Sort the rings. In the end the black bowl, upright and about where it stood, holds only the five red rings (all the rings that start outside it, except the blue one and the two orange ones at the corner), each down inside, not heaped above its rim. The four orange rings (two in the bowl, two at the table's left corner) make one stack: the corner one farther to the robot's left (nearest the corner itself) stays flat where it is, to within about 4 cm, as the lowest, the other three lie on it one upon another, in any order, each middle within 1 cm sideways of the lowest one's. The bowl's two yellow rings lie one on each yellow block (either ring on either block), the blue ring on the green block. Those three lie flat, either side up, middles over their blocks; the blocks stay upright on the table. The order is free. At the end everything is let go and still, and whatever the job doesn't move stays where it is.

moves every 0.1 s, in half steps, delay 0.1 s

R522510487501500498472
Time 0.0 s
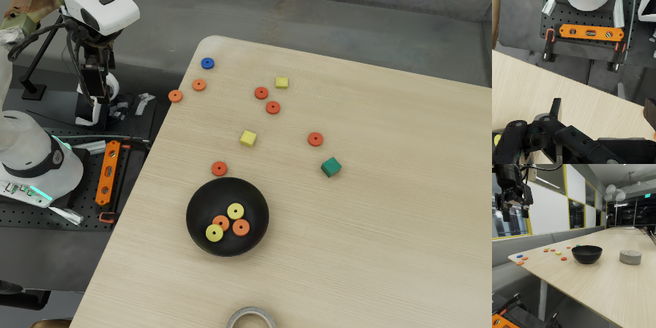C563 R433628355485598490491508599083e325556346

R544518474501500498472
R586536449504500495475
R618550425504500495485
R643562411505500493494
R654566405506500496500
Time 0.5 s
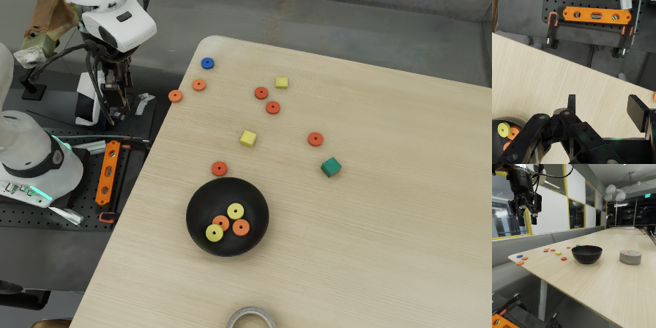C563 R446634347490599493493506600055e335551347

R661564405507498494500
R665560405507498494500
R668560404505498493500
R670560402505498493500
R662556408503498493500
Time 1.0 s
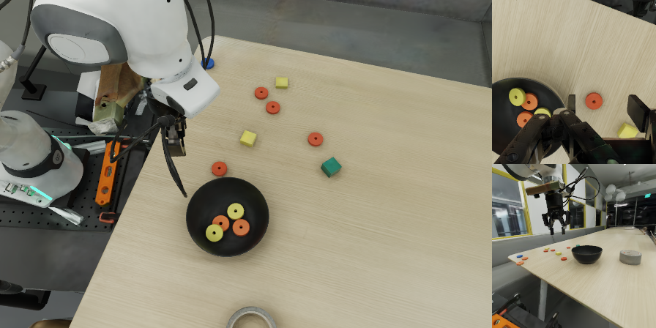C563 R470645333496600498494502600055e358542345

R653554413502498494500
R627544431
R605532448503498497500
R573516470
R549504484
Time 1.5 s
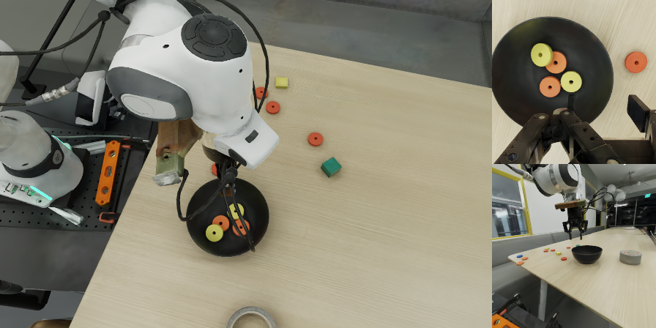C563 R491654319498600498494501600055e383541342

R530494494
R520490497
R516490498
R513492499
R511494498
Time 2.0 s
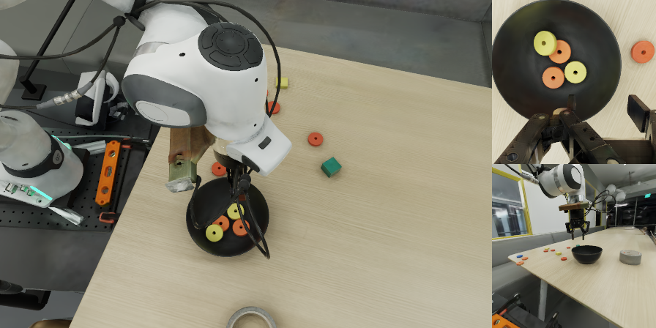C563 R495655318499600499493501600055e387541341

R507498498
R505500498
R503502499
hold
hold
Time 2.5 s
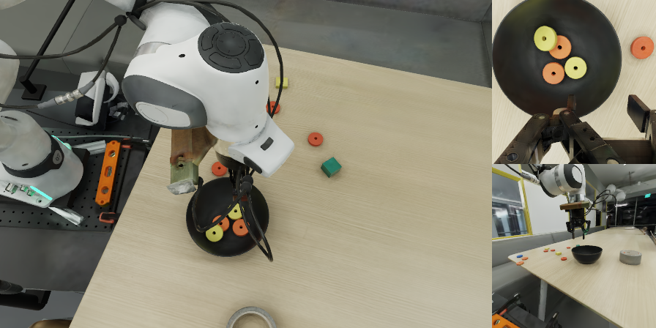C563 R496654318500600500493500600055e388541341

hold
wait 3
R484516479501484498494
R471534459501470496494
R447560431504440491500
R433574419505422487500
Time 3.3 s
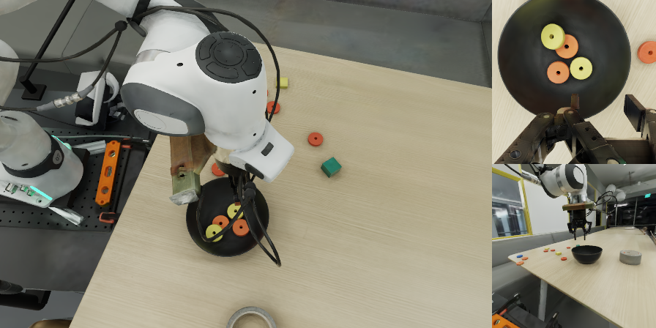C563 R495656314501600501483500599049e388541340

R439562436504434489500
R443558448504442491500
R450552457504444491500
R461552472503456493500
R469552480502470494500
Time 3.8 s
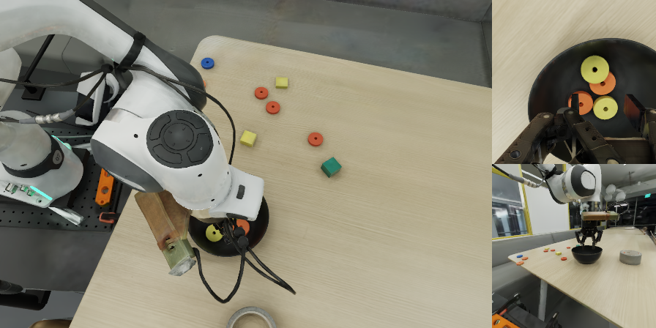C563 R486667301506600505446499584049e388542338

R481544495500484496500
R488536504499490497500
R493524508
R494514510
R494506510
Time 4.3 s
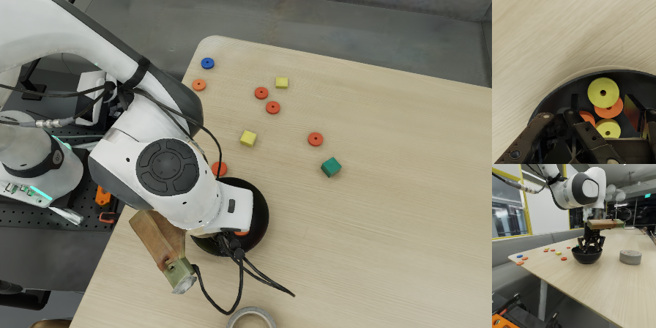C563 R483674298507600506438500579049e391542336

R494504510
R494502510
R494502510
R494502510
R496500511
R496498509
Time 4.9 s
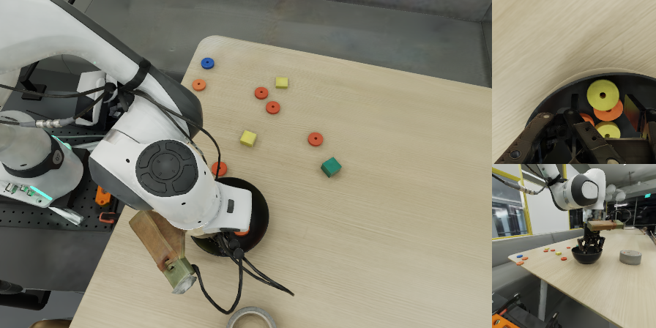C563 R483675298507600506438500578049e391542336

R499496508
R499494504
R499494502
R499494502
hold
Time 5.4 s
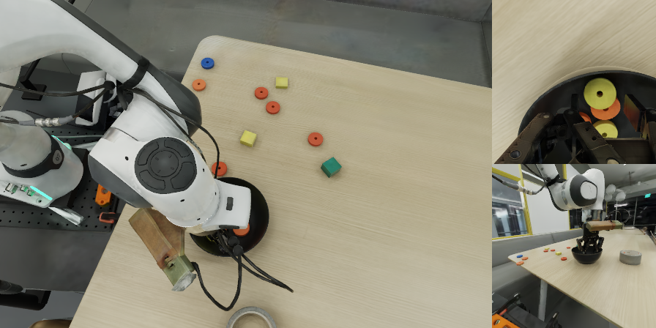C563 R483674299508600506438500578049e390542337

hold
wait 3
R500514500
R498526499
R501530498
R502534494
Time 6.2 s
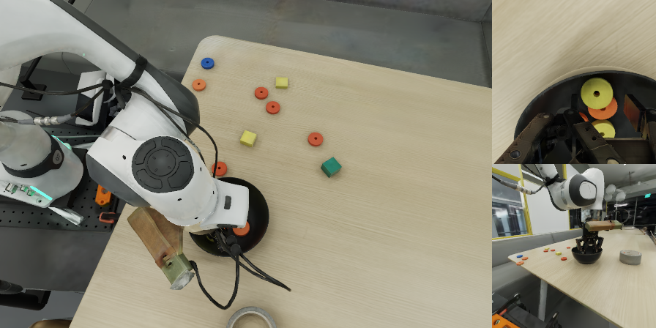C563 R482675300508599507438500578049e390542337

R507528494
R507522492
R509516493
R509512493
R509512493
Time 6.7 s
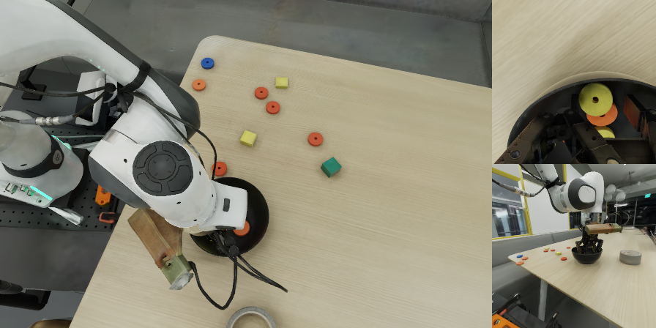C563 R482677300508599507438500579049e391542337

R509512493
R507510494
R507508494
R506504496
R506500496
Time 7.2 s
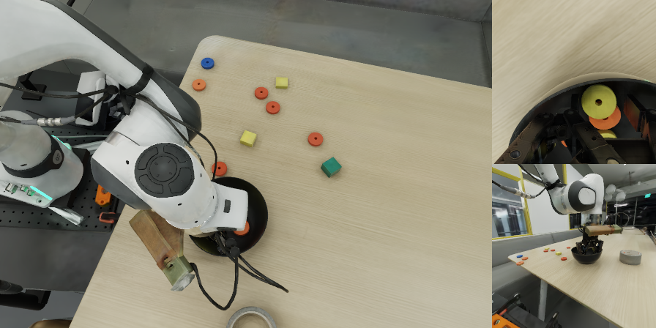C563 R482679299508600506438500578049e392543336

R505498498
hold
hold
hold
hold
R497498501502500501460
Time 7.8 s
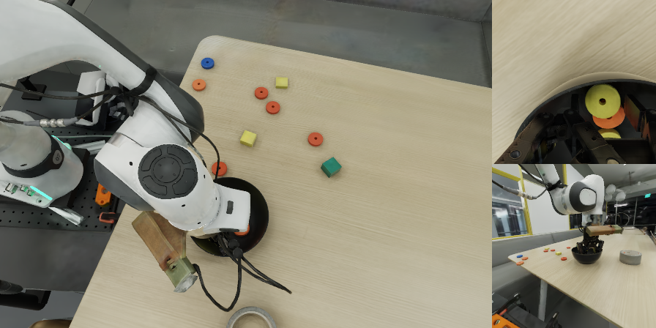C563 R483679299508600506438500578049e394543336

R497500501502500501460
R497500501502500501460
R497500501502500501463
R497500501502500501463
R496500500501500503463
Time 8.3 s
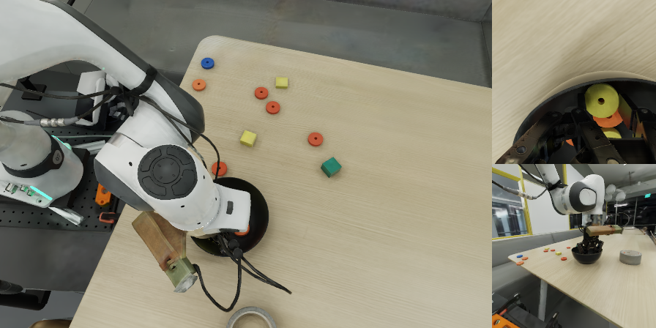C563 R483679299508599506438500578036e394543336

hold
hold
hold
hold
hold
